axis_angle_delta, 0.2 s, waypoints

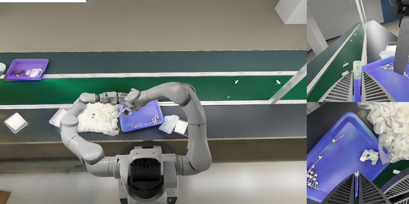R 494 101 150, 32 7 -95, 52 82 23, 7. L 587 123 160, 21 -92 -32, -95 -12 -30, 17. Camera -183 -16 1326, 53 -2 -85, -2 -100 1

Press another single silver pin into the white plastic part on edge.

right position: 0.9 0.8 1.8; rotation: -0.13 -0.25 0.96 14.6; gripper: 0.0
left position: 0.0 0.0 0.0; gripper: 0.0
